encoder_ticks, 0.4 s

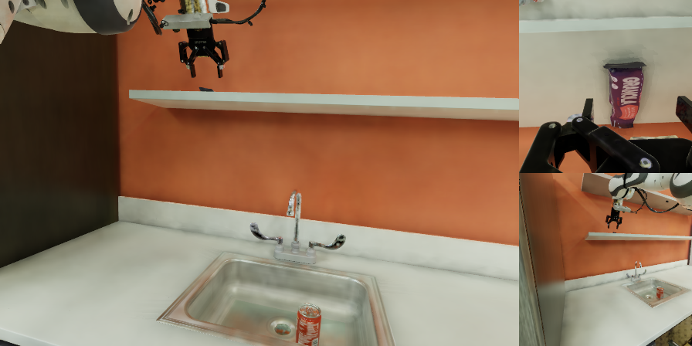R joints -2 27 13 -46 -9 97 4, 747 61 672, 41 1 -91, -3 100 0, 83. Camera -78 -356 519, 95 27 -15, 28 -96 5
2028,2353,2192,1520,1944,3155,2094,83

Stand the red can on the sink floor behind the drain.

1966,2126,2192,1188,2010,3239,2087,84
